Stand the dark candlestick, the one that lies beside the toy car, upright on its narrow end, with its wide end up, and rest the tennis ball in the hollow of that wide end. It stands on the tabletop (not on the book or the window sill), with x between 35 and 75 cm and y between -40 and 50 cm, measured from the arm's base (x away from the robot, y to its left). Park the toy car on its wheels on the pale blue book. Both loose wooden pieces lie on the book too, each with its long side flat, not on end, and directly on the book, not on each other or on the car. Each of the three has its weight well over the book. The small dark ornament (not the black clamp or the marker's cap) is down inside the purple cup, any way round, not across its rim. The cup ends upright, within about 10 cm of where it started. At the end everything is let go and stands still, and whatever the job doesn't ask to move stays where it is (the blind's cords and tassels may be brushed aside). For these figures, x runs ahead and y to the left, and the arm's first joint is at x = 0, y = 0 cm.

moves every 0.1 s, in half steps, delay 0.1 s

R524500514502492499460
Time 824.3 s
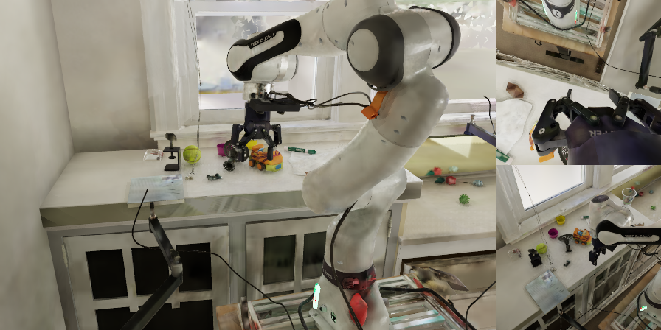C521 R501606526496598482411488455088e564516438

R549500530504484500460
R575500543508476498460
R591500552508474498468
R593500551511474499478
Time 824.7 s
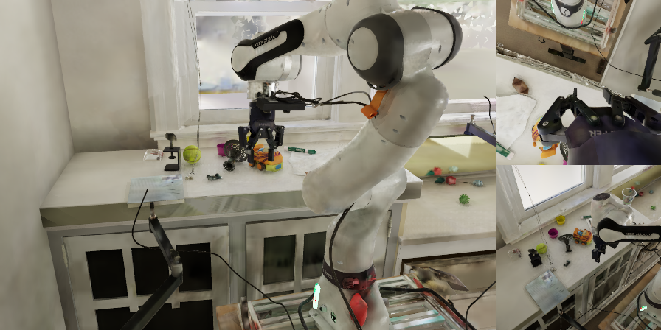C521 R506606529497599484415489449060e565515438

R593502551511472499487
R595504550511472499500
R589504549512472500500
R591510548513472499500
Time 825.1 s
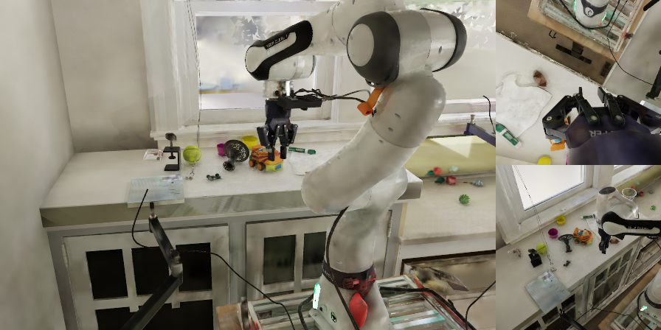C521 R518606537499599486422491438042e566515439

R592514549513470499500
R590516546513472499500
R587526545513470499500
R585534544512470500500
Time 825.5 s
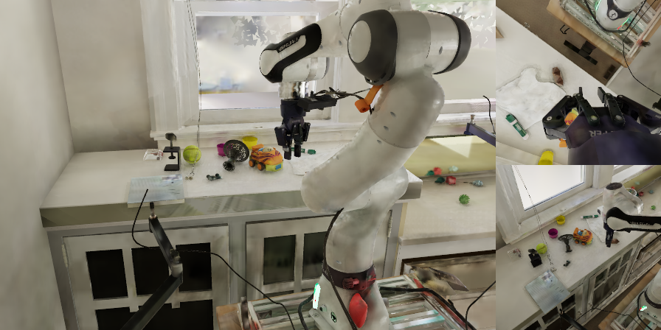C521 R530608544500600491431494428042e567515439

R580538540512472500500
R561530530509480500500
R550530524509482500500
R542528522508484498500
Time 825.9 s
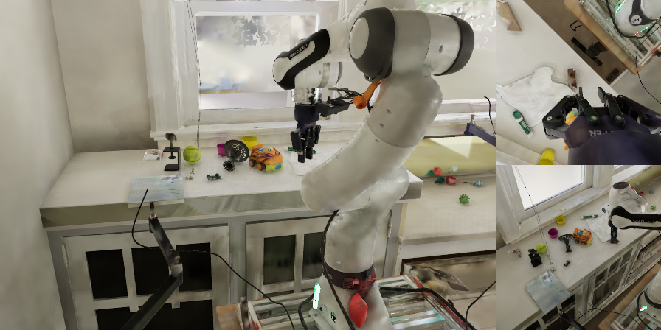C521 R540612549500600495440496420042e568515440

R541528520508484498500
R540526519506486499500
R538524518506488499500
R534520515506490499500
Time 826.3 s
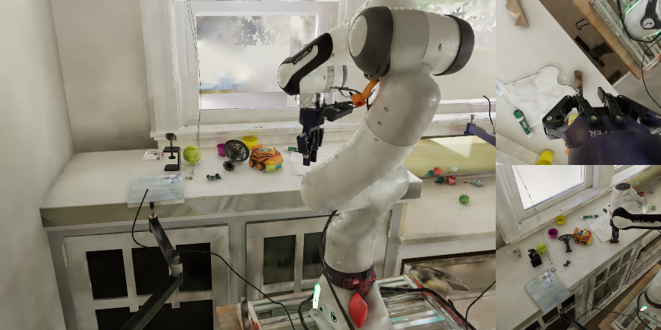C521 R543615551499600497445497417042e568515441

R531518515505492497500
R528516514505492497500
R528516514505492497500
R527514512503492498500
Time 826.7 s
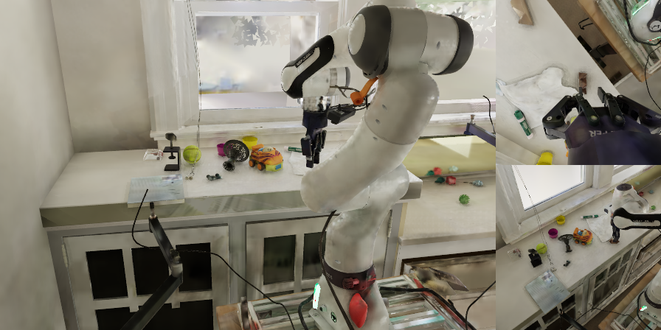C521 R546617553499600498448498415042e568515442

R524512510503494498500
R520508507503496498500
R517506506503496498500
R516504505503496498500
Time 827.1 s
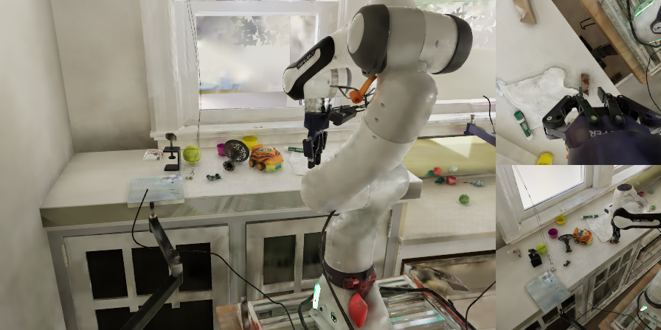C521 R547619554499600498449498414042e568515443

R516504505
R514504504
R510504501
R504502500
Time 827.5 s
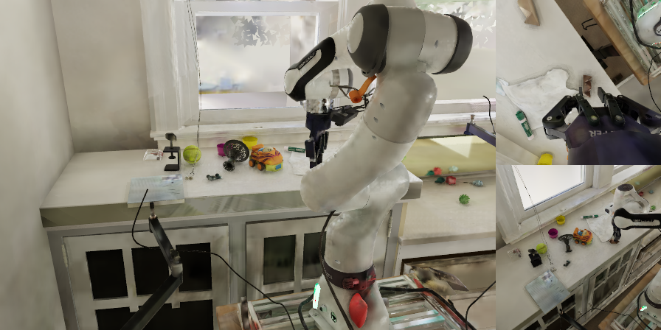C521 R549619554500600499450499413042e568515443

hold
hold
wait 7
R500518500
R498538501500502500500
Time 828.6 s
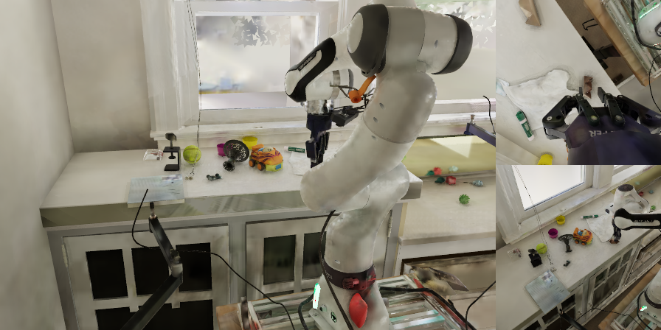C521 R549619554500600499450500413042e567515443

R500548500
R501548502500504500500
R502540503
R503530505
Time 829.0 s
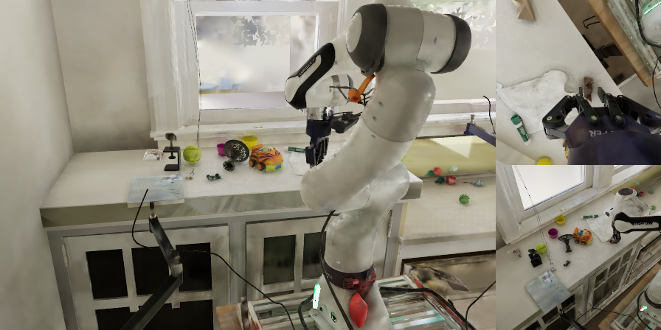C521 R549625554499600500450500413042e567514444

R503520505
R503514505
R503510505499504498460
R503510505499504498460
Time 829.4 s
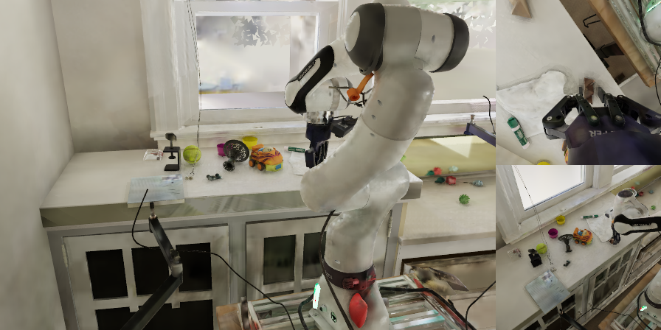C521 R549627554499600501450500413040e567514445

R503508505499504498462
R505508504499504498472
R504508503496504497479
R504508503496504497479
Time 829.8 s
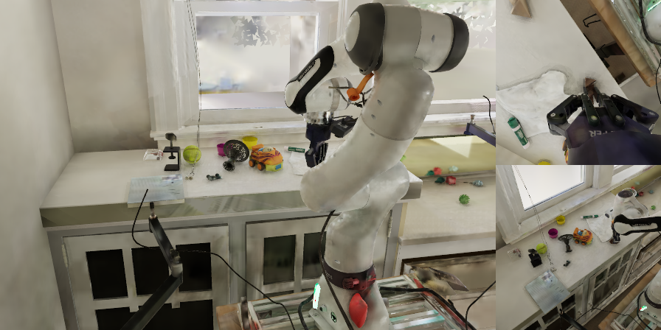C521 R549627554499600501450500413021e567514445

R504508503496502497479
R504508503
R503508501
R502508499
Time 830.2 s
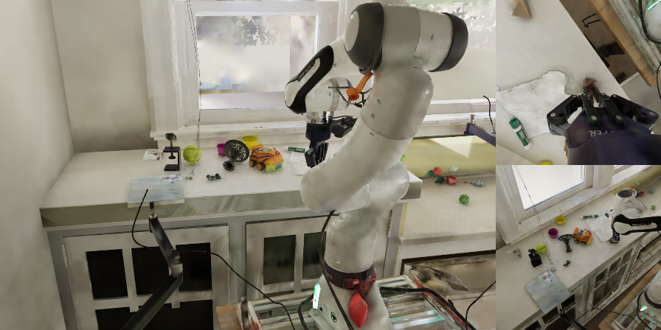C521 R549627555499600501449500414021e567514446

R502508499
R502486499
R502466499
R503440496
R502414495
R499422494
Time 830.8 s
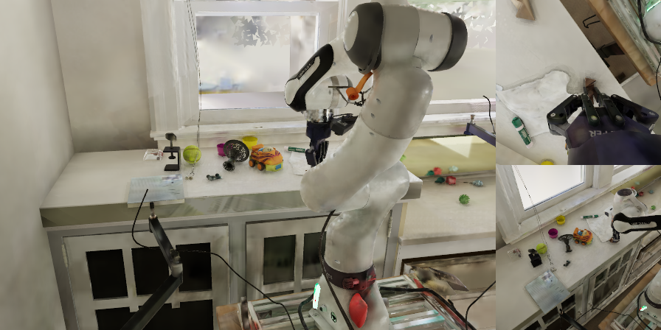C521 R549625556500600500449500414021e567514446

R495438491
R494460485
R493472483
R492476482
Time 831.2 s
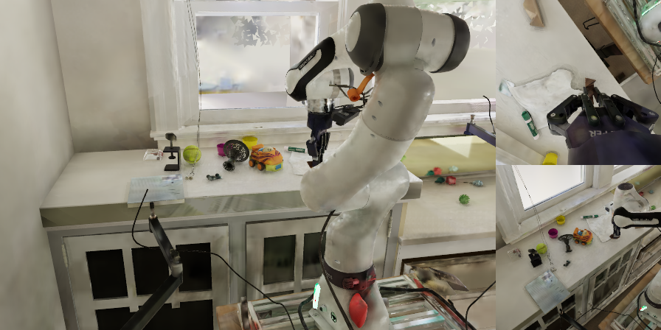C521 R550619557500600500448500414021e567514445

R493476483
R492478486
R494484490
R494492494
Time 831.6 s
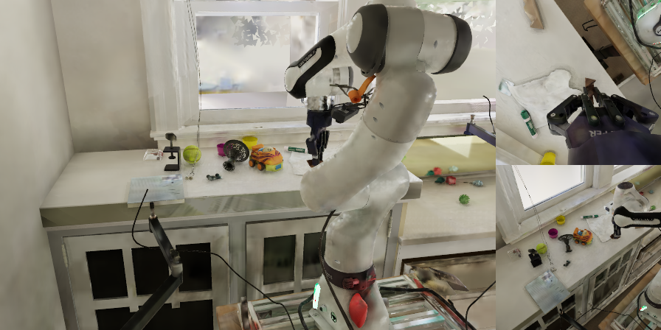C521 R549617555501600499449500414021e567515443

R496498497
hold
R498506501
R498506501
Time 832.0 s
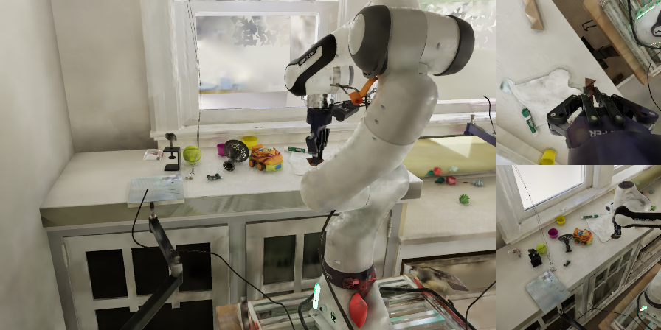C521 R549615555501600500449500414022e568515442

R498506501
R498506501
R498506501
R498504501
R498504501
R497502502
R499502503
hold
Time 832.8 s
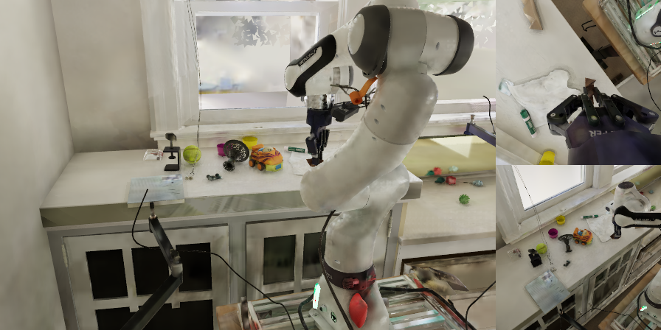C521 R549616554501600499449499414022e568515442

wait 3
R473478501503508501490
R447456500503514501490
R421448498503518501490
R407446493502520499490
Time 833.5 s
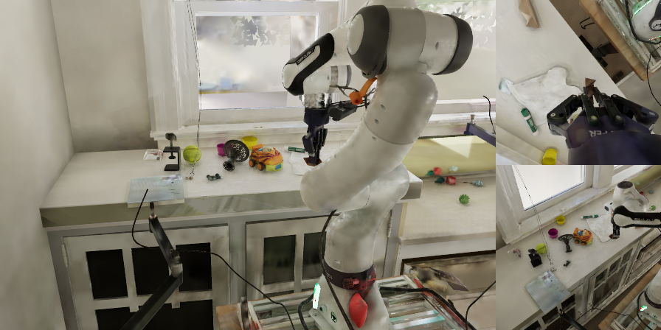C521 R545614555499600500445500416022e567515442

R404452488499520498490
R430464486497516499490
R430474486496516497490
R424480488496518497490
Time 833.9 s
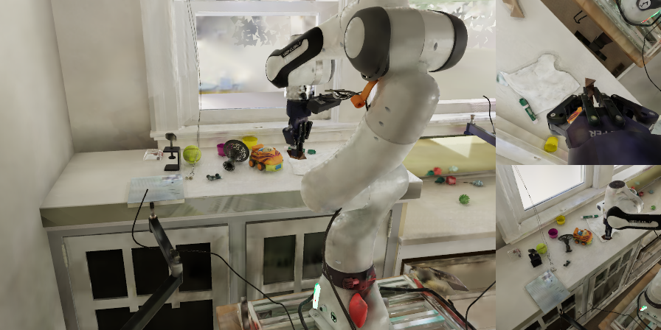C521 R532609555499600502438501422022e565515442

R411484488496520497490
R428488490496514497490
R424492492495514498490
R422494491495516498490
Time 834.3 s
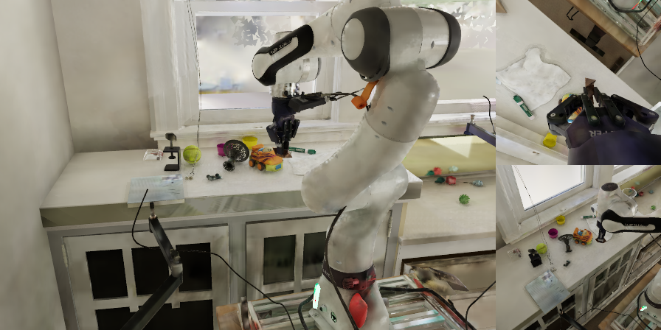C521 R521607554499600502431501428022e564514443

R408494492495518498490
R425494494496514497490
R422494496496514497490
R419496495496516497490
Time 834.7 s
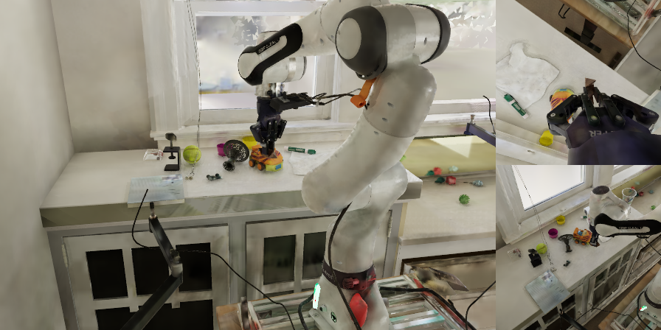C521 R510607553499600501425500433022e561513447

R406496496496520497490
R425496496498514497490
R420496497498514497490
R416496497497516499490
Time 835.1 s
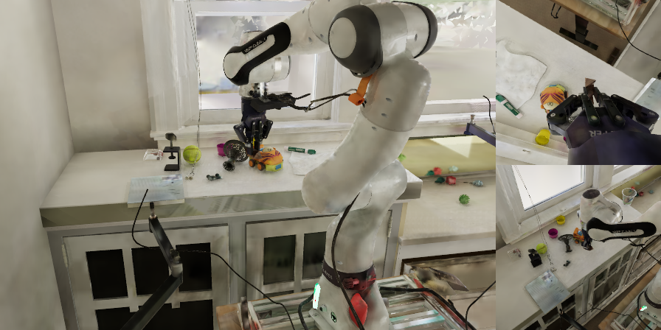C521 R498607552499600501420500440022e558512451

R404496497497520499490
R421496498497514499490
R417498499499514498490
R412498499499516498490
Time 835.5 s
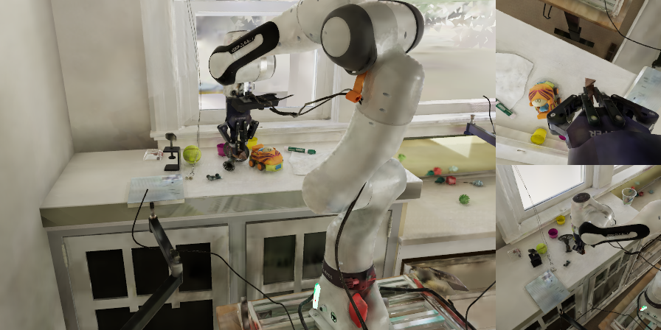C521 R487606551500600500415500447022e554512456

R402496498499518498490
R418498498500514500490
R417498499498514501490
R412500499500516500490
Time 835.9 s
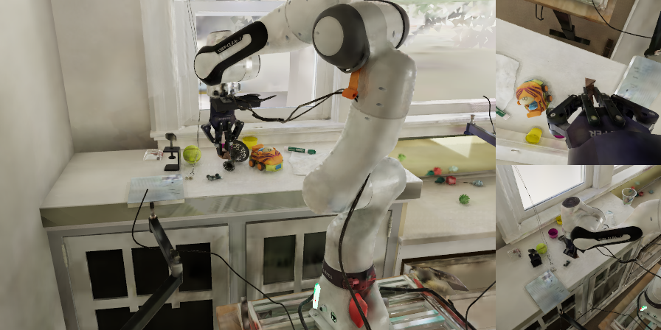C521 R476606550500600500411500454022e550512461

R401500499500520500490
R417500499499514498490
R415504500499514498490
R414506502501516497490
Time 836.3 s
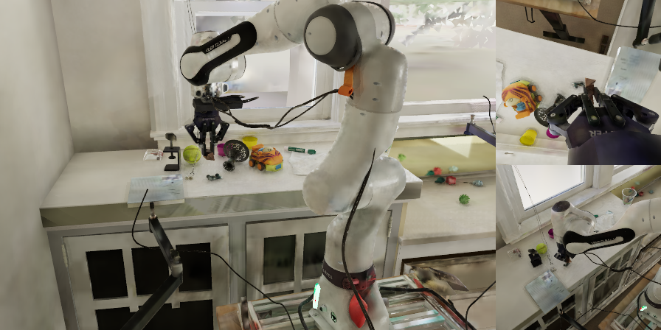C521 R464607549499600500408499462022e546512466

R405506503501520497490
R424506504503514496490
R423518506503514496490
R424528508503514494490
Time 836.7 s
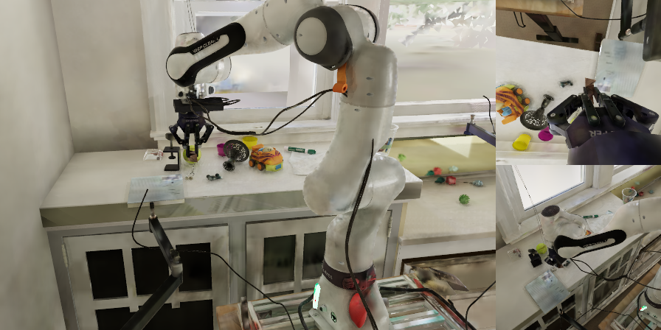C521 R452608548498600498405497470022e541514473

R420534508504516495490
R430530507504512495490
R449538508504508495490
R468540509504504495490
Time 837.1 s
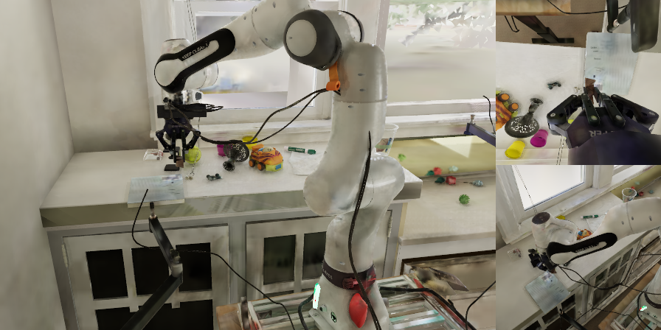C521 R442612547498600498403498478022e536516479

R480542509504502495490
R486538508507502496490
R488532507507500496490
R490526503507500496490
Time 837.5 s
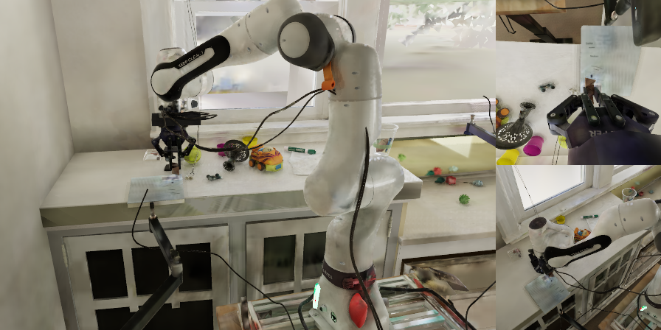C521 R439618548498600497402498480022e534517483

R494522501507500496490
R494522501507500496490
R496522500507498496490
R497522499507498496490
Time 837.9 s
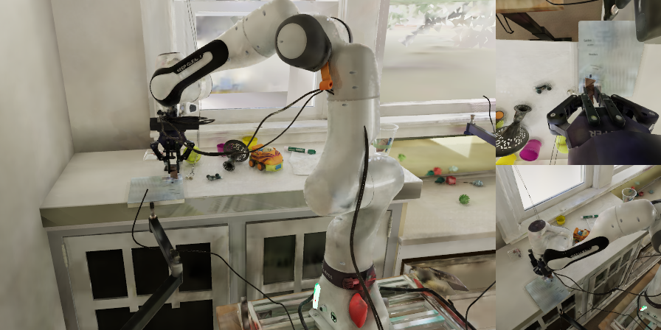C521 R438621548498600497402498481022e532518484

R500518500506498494490
R502512499506498494490
R502508499507498496490
R502506499507498496490
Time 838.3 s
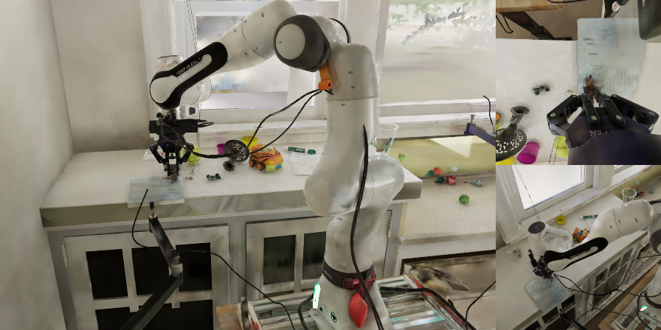C521 R437623548498600497402498481022e532519485

R502506499507498496490
R502506499505498497490
R502506499
R502504499
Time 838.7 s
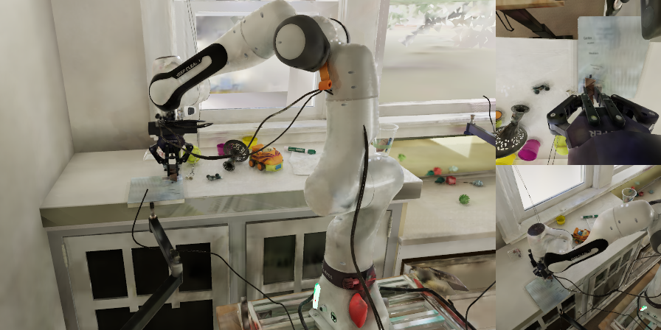C521 R437623549500600500402500481022e532519485

R502504499
R502504499
R503504498
R503504498
R503504498
R503504498499500498521
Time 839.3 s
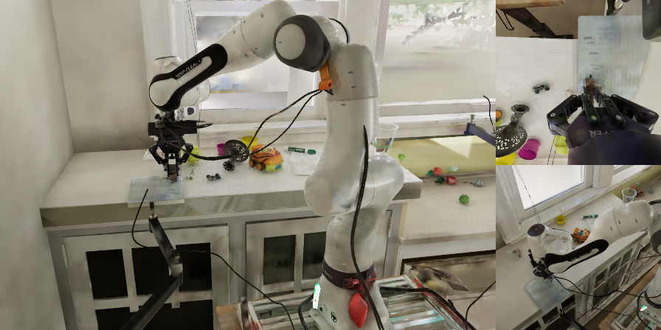C521 R437623549500600500402500480022e531519485

R503502498499500498521
R503502498499500498521
R500498500500500500513
R496492505
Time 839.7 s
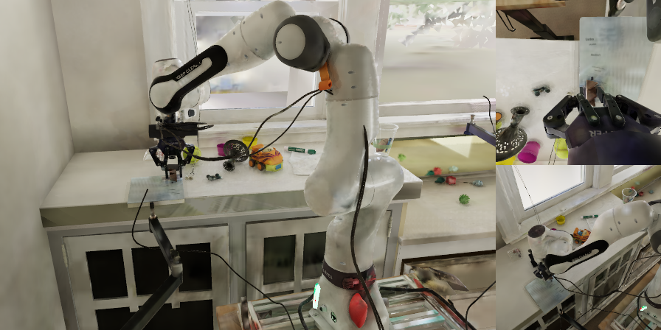C521 R438625548501600500402501480041e531519485

R496490505
R496490505
R497490504
R497490504
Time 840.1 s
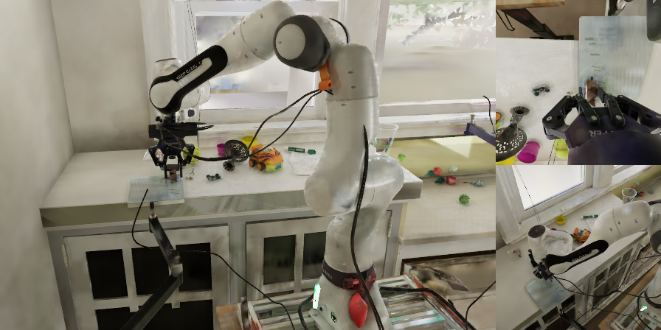C521 R438625548500600500402500480043e531519485

R499494503
R501496502
hold
R503500498
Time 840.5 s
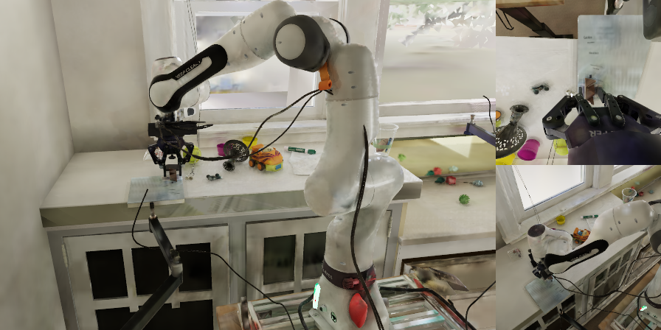C521 R437624549500600500402500480043e531519485

R503500498
R503500498
R503500498
R503500498
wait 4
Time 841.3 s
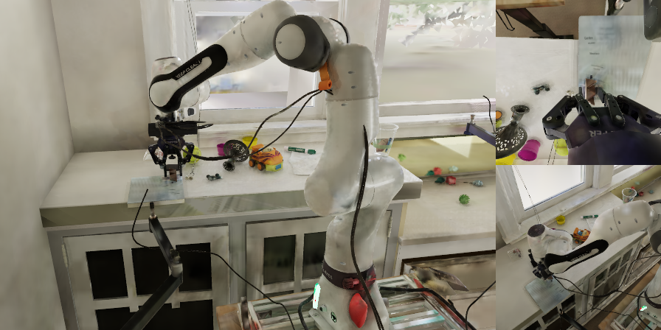C521 R437624548500600500402500480043e531519485

hold
R505464502500500500512
R512430500500498500512
R540432503500492500510
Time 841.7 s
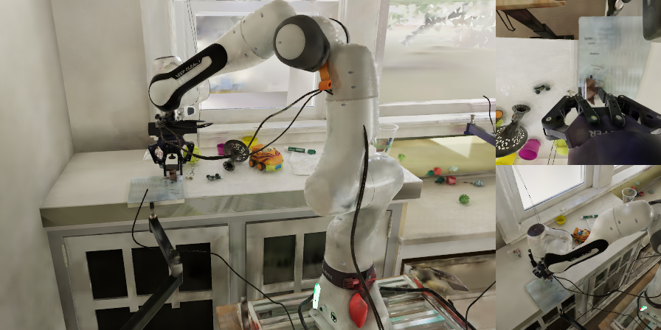C521 R438622549501600500402501480050e532518484

R567446501499486503500
R591470499497482504500
R579490494497486504500
R587500492497486504500
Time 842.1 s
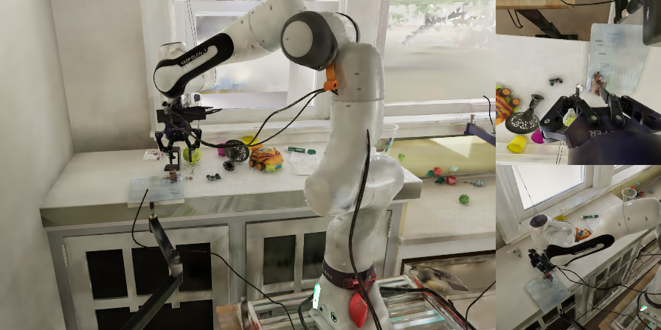C521 R445614551502600501403502475055e536516480

R590504489497484504500
R597504489496482505500
R579502490497486506500
R582500491498486508500
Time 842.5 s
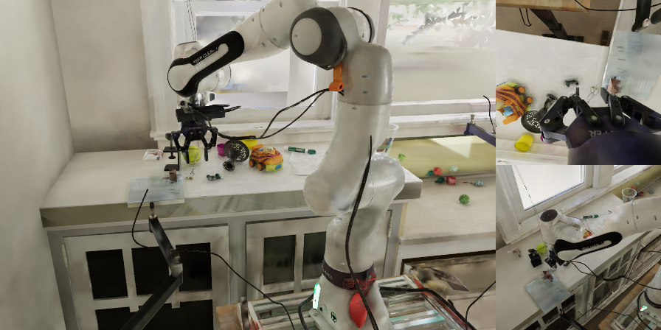C521 R458614552503600500405503469055e541514474

R585502491499484507500
R595502493499482507500
R577504494499486507500
R577502494500486509500
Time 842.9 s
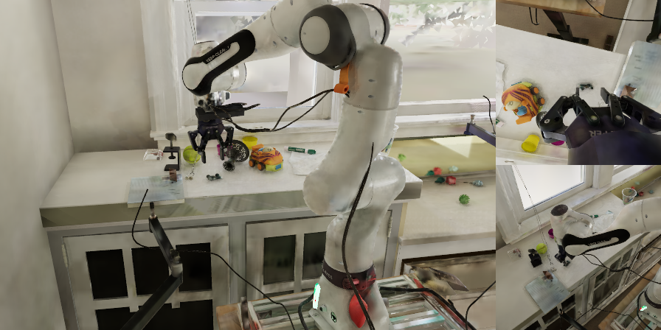C521 R470614552504600499408503462055e546513469

R579504494500484509500
R589504496500482509500
R573504496502486508500
R575502495502484508500
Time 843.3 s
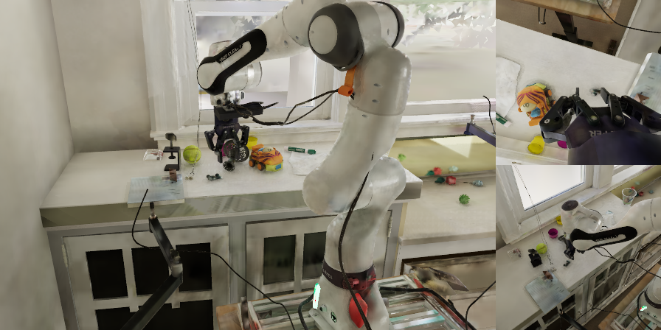C521 R482614553504600499410503456055e550512463

R578502495503484510500
R589504498503482510500
R572504498502486508500
R573504500504484507500
